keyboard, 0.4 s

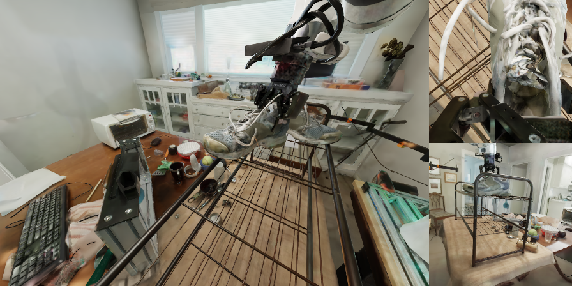R 144 153 354, -24 96 -10, -35 1 94, 71. Camera 567, 0 51 86, 100 0 0

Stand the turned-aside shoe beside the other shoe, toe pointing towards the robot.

> x40
